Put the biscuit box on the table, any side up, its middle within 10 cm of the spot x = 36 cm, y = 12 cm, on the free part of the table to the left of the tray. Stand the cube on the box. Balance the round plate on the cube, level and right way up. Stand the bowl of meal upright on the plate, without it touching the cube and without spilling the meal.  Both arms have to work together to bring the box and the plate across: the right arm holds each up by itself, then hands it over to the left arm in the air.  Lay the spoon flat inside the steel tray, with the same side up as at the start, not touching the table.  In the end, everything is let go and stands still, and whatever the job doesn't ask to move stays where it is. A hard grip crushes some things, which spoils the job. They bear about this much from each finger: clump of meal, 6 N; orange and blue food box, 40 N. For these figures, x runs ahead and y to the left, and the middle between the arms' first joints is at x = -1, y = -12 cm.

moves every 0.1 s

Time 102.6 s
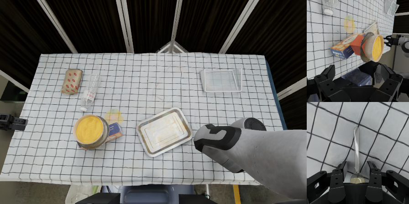C567 R577705281500600500536500407037e555546232 L390643286578563500563422502085e417542218

R499499500500500500462
R499499500500500500464
R499499500500500500480
R499499499500499500492
R499499499500499500491
R499499500500499500491
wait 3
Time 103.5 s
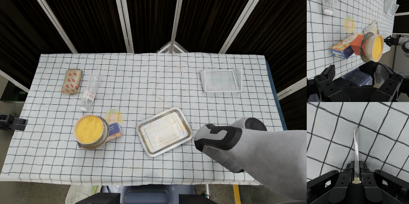C567 R577704282500600500536500407009e556546231 L390643286578563500563422502085e417542218

hold
hold
hold
R500487499
R500475499
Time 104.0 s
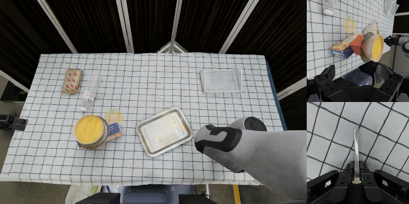C567 R578704282501600499539498408009e557545230 L390643286578563500563422502085e417542218

R488459502
R470447504502504503491
R451457504503504505491e539483433
R440469505504504506491e525489453
R438483505503503505491
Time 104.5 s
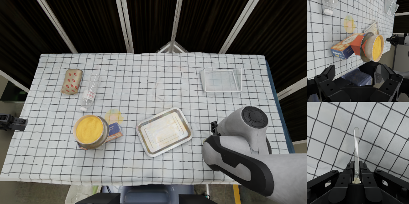C567 R572691285502600499538498408009e565540214 L390643286578563500563422502085e417542218

R453495502501502503491
R457503502
R458506504500503500491
R454507507500504500491
R463507508500504499491
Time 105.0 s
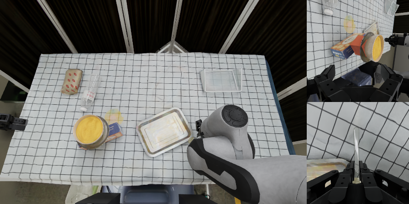C567 R554689286499600500539500408009e563540213 L390643286578563500563422502085e417542218

R462507512500504499491
R461508514500504499491
R456508516501504499491
R464508514500503498491
R462509514500503498491
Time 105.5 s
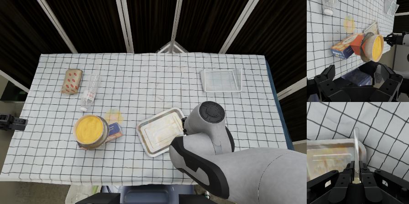C567 R538690289499600500540500408009e556541217 L390643286578563500563422502085e417542218

R460509514500504499491
R455509515500504499491
R463508513500504499491
R461510513500504499491
R462512512500504499491
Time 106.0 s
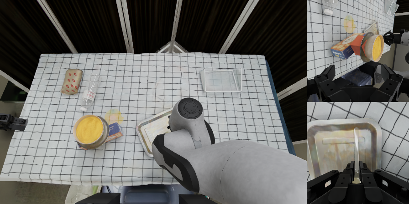C567 R526691292500600500540500408009e548542220 L390643286578563500563422502085e417542218

R463513512500504500491
R471512510499504500491
R478517509499504500491
R484519508499504500491
R487521507500504500491
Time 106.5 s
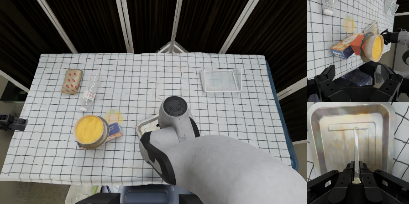C567 R515694294500600499539499408009e540545224 L390643286578563500563422502085e417542218

R490518507500503500491
R493517507
R496515507
R497515507
R498515507
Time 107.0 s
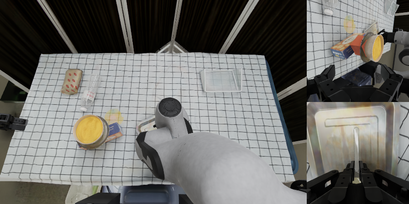C567 R514699294501600498538498407009e536547227 L390643286578563500563422502085e417542218

R498515508
R499514508
R499512509
R500509508
R499506508
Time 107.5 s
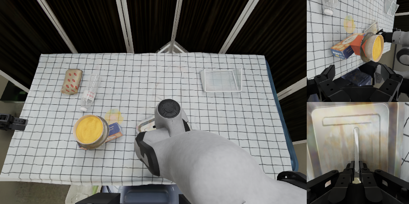C567 R513702294501600498538498407009e534549229 L390643286578563500563422502085e417542218

R499505508502502501491
R499504507502502502491
R499504507502502502491
R500504506
R501504504
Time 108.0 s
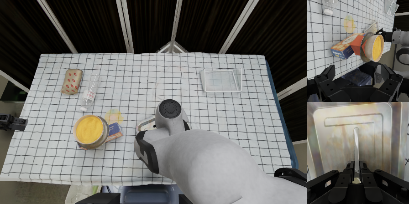C567 R513703295500600500537500407009e533550230 L390643286578563500563422502085e417542218

R500502503
hold
hold
hold
hold
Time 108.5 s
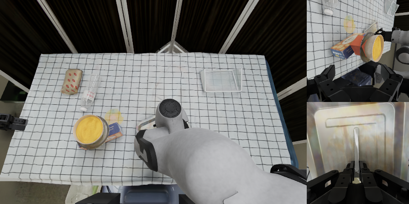C567 R513703296500600500536500407009e533550231 L390643286578563500563422502085e417542218

hold
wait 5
R500499499500500500515
R500499499500500500515
R500499499500500500515
R500499499500500500505
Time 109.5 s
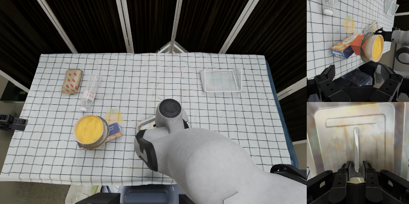C567 R513703296500600500536500407024e533550231 L390643286578563500563422502085e417542218

hold
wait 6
R500489499
R500480499
R501463498
R501448496
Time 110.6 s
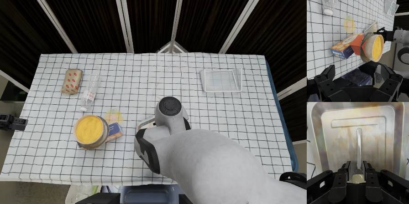C567 R513698297500600501538501407024e536548228 L390643286578563500563422502085e417542218

R502438494499501500540
R502434492499502500540
R502442491499502500540
R503453491500502500540
R504473493500501499534
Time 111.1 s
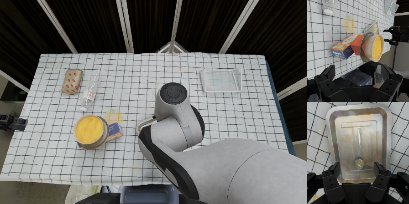C567 R512677297498600500538501407069e551541216 L390643286578563500563422502085e417542218

R506489494500501498522
R507500495500502497510
R507505497500502496500
R507505498500502496500
R506504500500502497500
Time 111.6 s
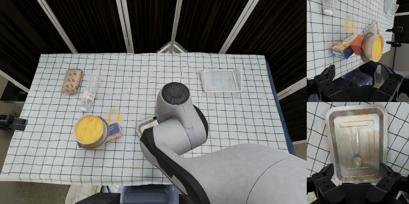C567 R512675296498600500537501407085e554540213 L390643286578563500563422502085e417542218

R505503500
R504502501
R503502501
R501501501
hold
